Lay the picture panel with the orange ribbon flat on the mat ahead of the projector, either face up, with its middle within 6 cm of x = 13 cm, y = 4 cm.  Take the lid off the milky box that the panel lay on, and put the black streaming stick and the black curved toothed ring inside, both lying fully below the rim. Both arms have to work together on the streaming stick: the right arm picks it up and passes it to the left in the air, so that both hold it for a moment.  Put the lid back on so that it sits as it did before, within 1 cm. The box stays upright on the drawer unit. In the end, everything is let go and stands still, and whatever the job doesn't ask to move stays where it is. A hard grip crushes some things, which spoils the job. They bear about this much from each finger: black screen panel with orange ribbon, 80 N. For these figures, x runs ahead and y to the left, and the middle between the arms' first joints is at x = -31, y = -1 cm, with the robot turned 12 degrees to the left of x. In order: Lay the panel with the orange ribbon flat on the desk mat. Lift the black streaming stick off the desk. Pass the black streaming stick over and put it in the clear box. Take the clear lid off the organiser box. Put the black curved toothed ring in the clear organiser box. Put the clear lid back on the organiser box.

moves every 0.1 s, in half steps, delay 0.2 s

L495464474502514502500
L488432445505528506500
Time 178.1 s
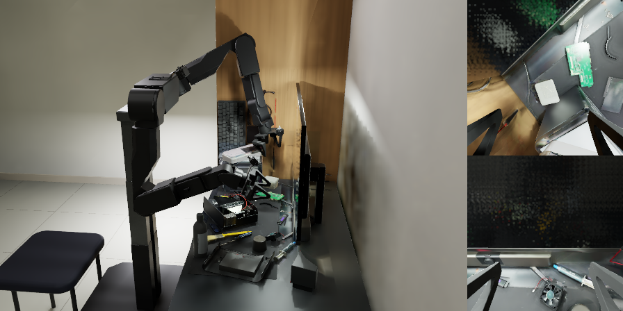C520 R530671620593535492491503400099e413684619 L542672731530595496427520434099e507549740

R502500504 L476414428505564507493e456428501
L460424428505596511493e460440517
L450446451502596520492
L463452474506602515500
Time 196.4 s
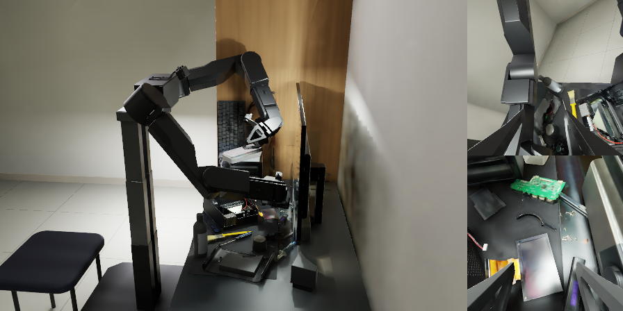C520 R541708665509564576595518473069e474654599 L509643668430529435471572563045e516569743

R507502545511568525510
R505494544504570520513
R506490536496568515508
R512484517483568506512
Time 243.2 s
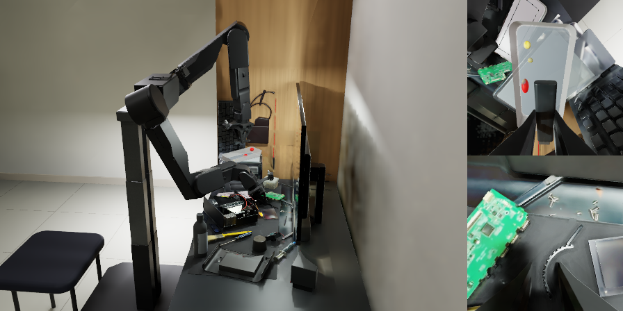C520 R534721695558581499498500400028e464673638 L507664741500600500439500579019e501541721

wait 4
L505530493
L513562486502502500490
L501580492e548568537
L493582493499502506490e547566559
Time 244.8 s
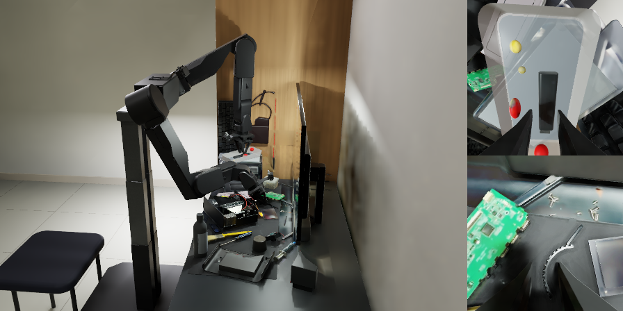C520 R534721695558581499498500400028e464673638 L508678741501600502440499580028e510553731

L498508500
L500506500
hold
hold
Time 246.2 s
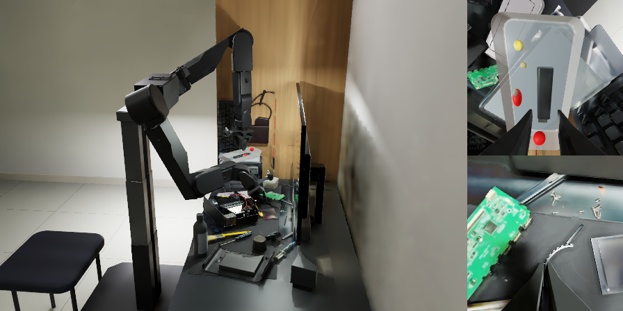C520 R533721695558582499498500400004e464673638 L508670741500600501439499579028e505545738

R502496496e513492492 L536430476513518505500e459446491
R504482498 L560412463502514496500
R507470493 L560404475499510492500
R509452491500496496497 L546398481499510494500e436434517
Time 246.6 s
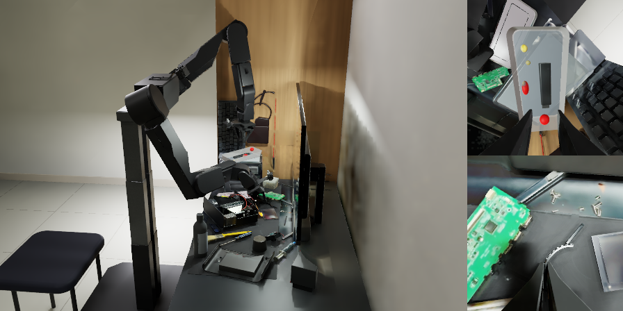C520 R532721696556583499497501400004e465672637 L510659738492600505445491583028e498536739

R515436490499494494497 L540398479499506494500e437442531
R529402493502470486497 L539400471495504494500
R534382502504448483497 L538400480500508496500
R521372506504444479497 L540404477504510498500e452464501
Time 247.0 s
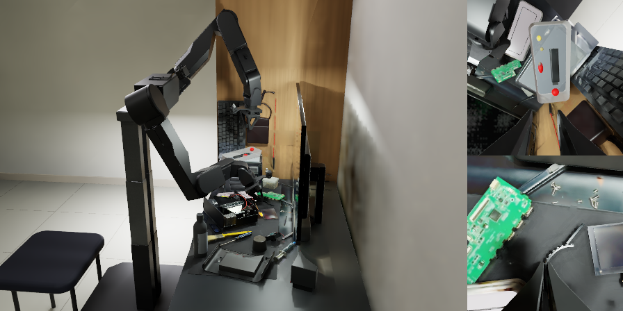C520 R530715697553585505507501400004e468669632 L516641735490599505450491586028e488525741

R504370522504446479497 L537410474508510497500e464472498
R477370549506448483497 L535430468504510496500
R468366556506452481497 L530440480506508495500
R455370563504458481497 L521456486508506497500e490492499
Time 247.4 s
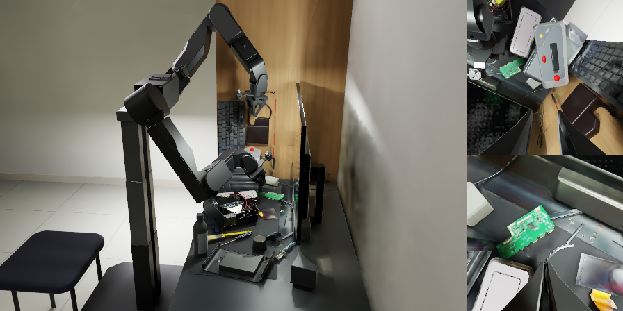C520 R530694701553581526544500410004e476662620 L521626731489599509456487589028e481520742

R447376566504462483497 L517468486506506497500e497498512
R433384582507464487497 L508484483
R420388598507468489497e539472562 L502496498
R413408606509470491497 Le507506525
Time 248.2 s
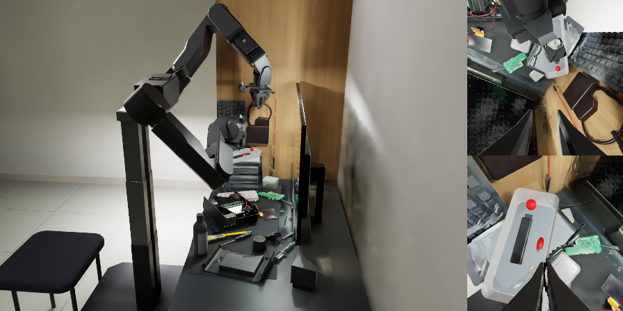C520 R504665729542576549576499435004e486654633 L524620729489599512460484590028e481520746

R483516524 Le507508523
R501504508 Le507508523
R501494508 L499504490
R501492508 L498502502
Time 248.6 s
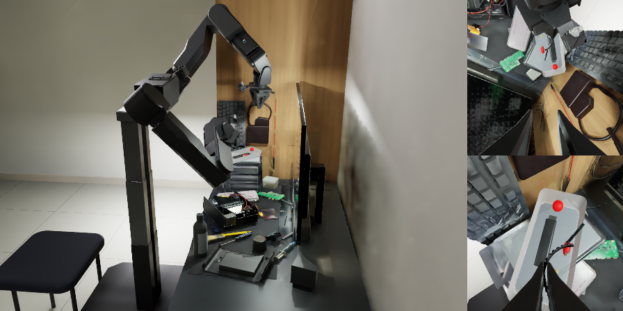C520 R500668733541576550577501436004e486653638 L524619729490599513460484590028e481521747

R499492506 L498500504
R499490506
R499490506
R499490506
R498492504
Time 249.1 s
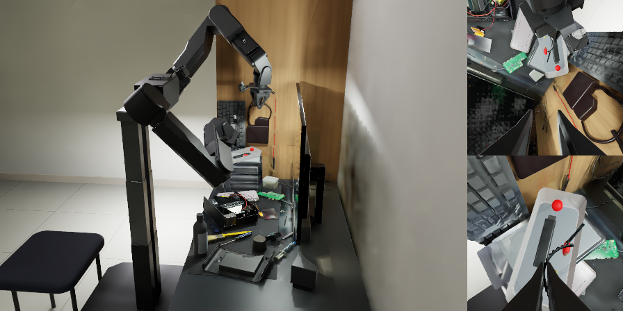C520 R500668734541576550577501436004e486653638 L524619729490599513460484590028e481521749

R500494502
R500496502
R502496502
hold
hold
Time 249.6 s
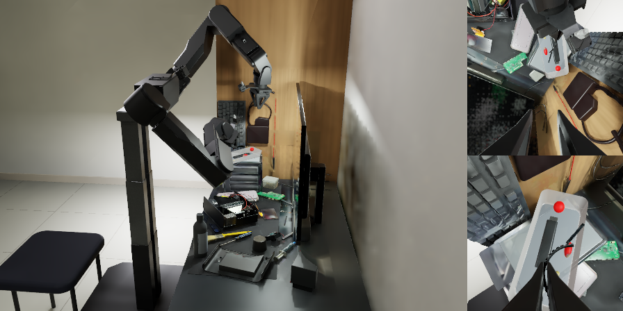C520 R500668734541575551577501436004e487653638 L524619729490599513460484590028e482521749

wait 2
R502520502500500502497
R502540504
R504556498
R499566492495504507497
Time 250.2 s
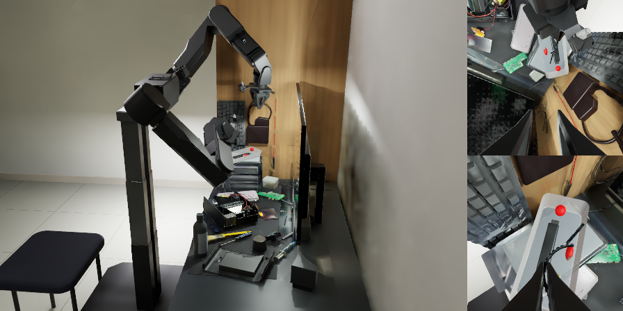C520 R501669736542573553578501437004e486654638 L524619729490599513460484590028e482521749

R499554488494504505497
R502542486494502503497
R502530484494502503515
R504528481494504505515
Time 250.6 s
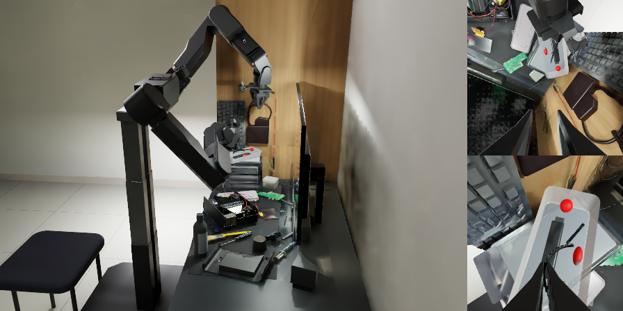C520 R500674737542574553578501438004e484656639 L524619729490599513460484590028e482521749

R504526481496504504512
R504526481496504504500
R504524481496504504500
R506524481496504502500
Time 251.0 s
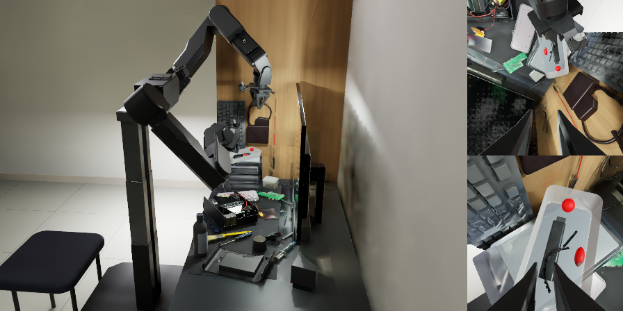C520 R500674737541574553578501438017e484656638 L524619729490599513460484590028e482521749

R504518485
R503508494
hold
hold
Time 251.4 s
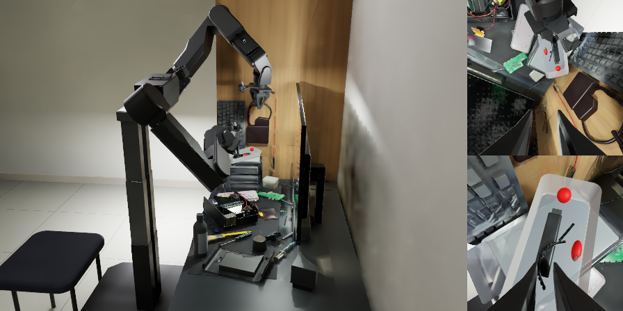C520 R501677735541575551577501437017e483657637 L524619729490599513460484590028e482521749

hold
R500492500
R500484500
R500460502
R500438504
R502420496504494504500
R500418486508490513500
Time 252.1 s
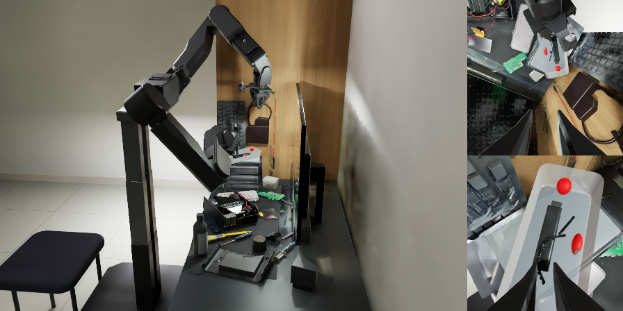C520 R500675733538579548577502436017e485655636 L524619729490599513460484590028e482521749

R479444454508494533500e523470451
R462472418504502550500e507484423
R449514409501514542508
R432538429504526536508
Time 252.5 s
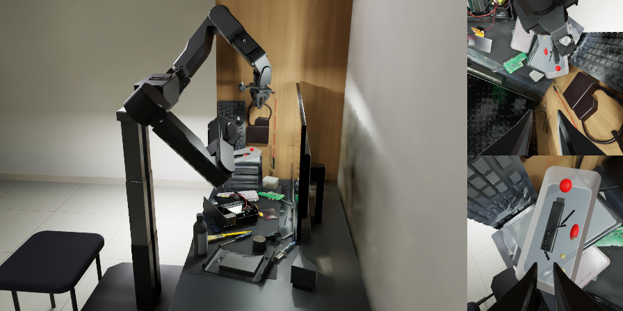C520 R494669724515586549575523438017e485654631 L524619729490599513460484590028e482521749

R401578459506528532519e434562469
R402598473502530520516e427564480
R419614477495532507524
R432620490498536498516
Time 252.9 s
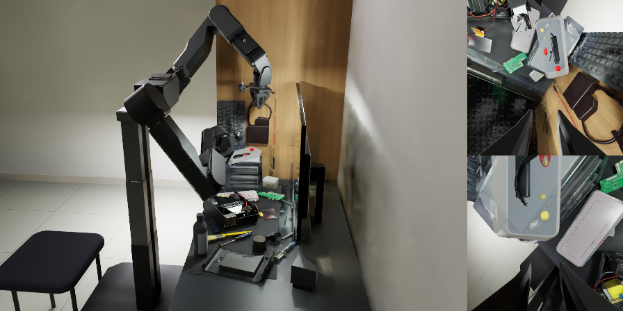C520 R483683712510587548551537422039e474663622 L524619729490599513460484590028e482521749

R459618495488538487523
R497614488477544474516
R520578500475538471524
R534540514477532472517e473520580
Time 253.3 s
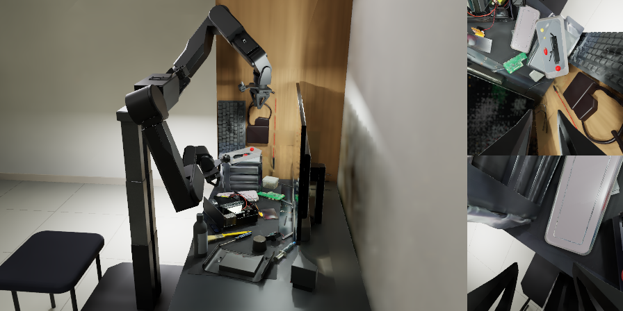C520 R477707707535587534528525407068e457675625 L524619729490599513460484590028e482521749

R535512524481522476524e486512574
R526514513482520486516
R525508507486512487509
R516504514493504493500e479508527
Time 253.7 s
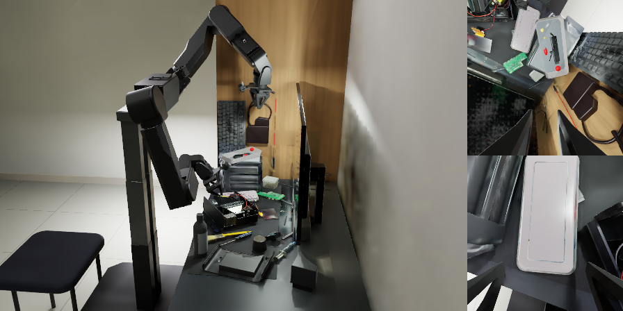C520 R484713706555583510509506401098e452679634 L524619729490599513460484590028e482521749

R516498514499502494500e461516514
R500508514504506504500
R496504515
R506490515e489504513
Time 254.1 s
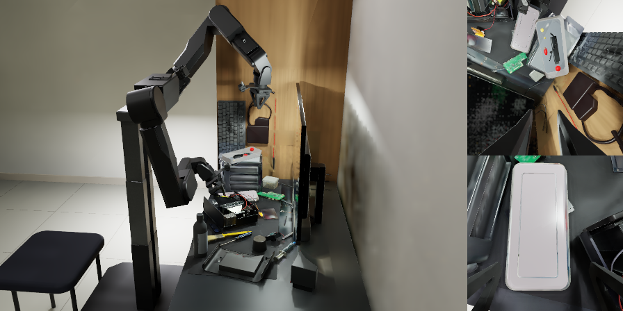C520 R485716706558581505508501400099e448680637 L524619729490599513460484590028e482521749

R506486517e493502513
R502488518
R502488518
R502488518
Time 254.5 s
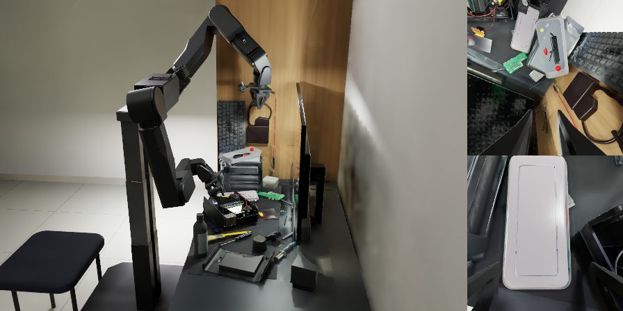C520 R486716706558581505508501400099e446681637 L524619729490599513460484590028e482521749

R504490514
R503494506
hold
hold
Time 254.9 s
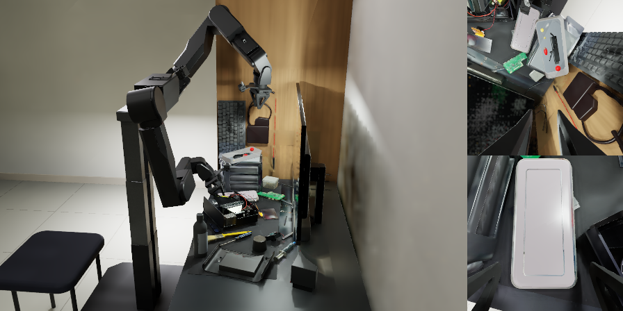C520 R486715708558581507508503400099e446681638 L524619729490599513460484590028e482521749

R502506504
R505512506
R500524502
R496530500e454514503
R496528496e452514503
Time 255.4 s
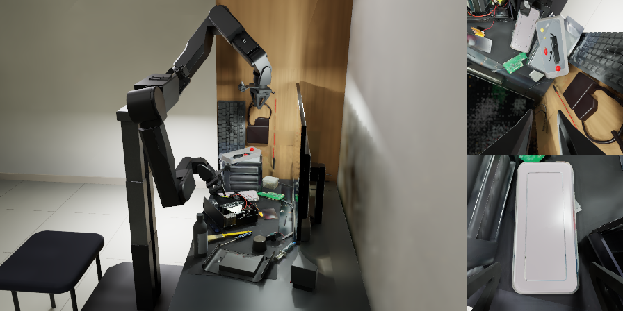C520 R487716709559580507508503400099e444681639 L524619729490599513460484590028e482521749

R491528495
R498514498
R500506498
hold
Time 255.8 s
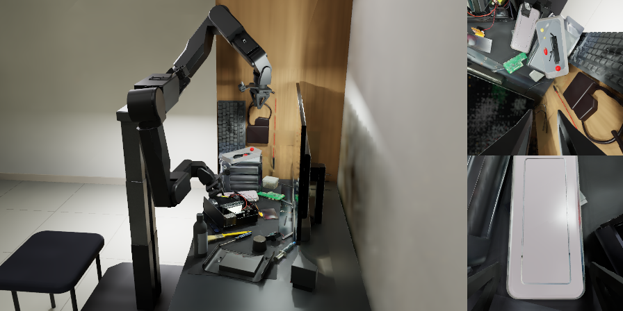C520 R487721709558581507508503400099e439683639 L524619729490599513460484590028e482521749

hold
R498504500498498500494
R498506500498498500494
R498504500500500500480
R498504500500500502484
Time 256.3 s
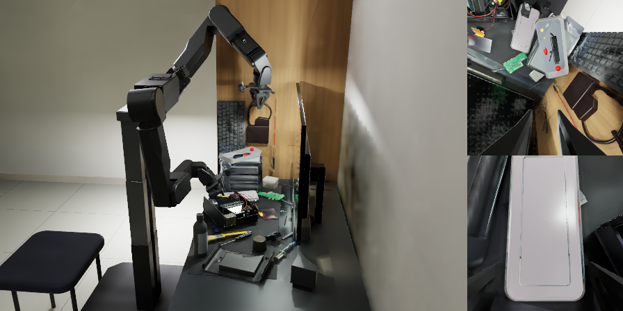C520 R487721709558581507508502400093e439683639 L524619729490599513460484590028e482521749

R496504500500500502490
R496504500500500502490
R496504500500500502490
R498504500
R496504500
R496504500
R496504498
R496504498
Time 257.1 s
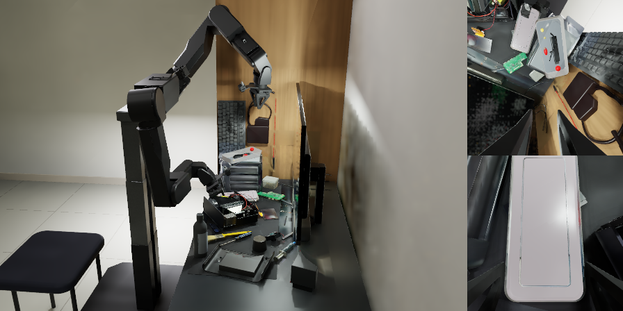C520 R487721709559581507507503400088e439683639 L524619729490599513460484590028e482521749

R498504498
R496504498
R498504498
R498496500
R496490498
R498472500498504500490
R504456500500506498490
R509440509505500491490e498500504
R517420512510498485490e490502501
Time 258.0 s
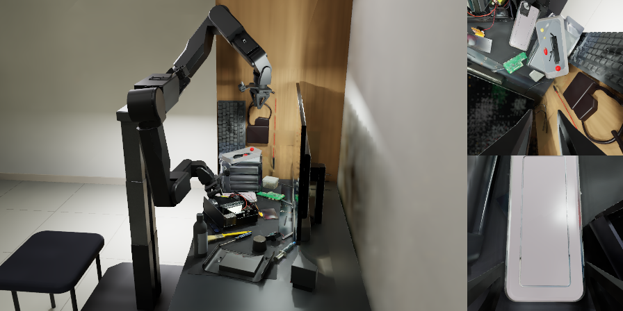C520 R483720707554584502504500400088e439683640 L524619729490599513460484590028e482521749

R512406503521498490490
R507396491525494487490
R524388467524486485490e513496434
R534402446521480490490e526490412
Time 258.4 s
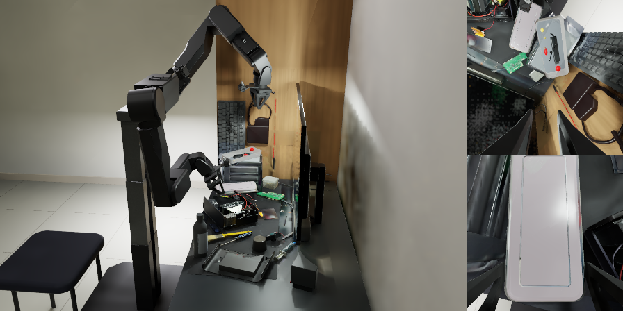C520 R485704710560579512507511401088e440682637 L524619729490599513460484590028e482521749

R549404438520478496490
R556400443518472496490
R561402453518470496490
R558408457514468500490
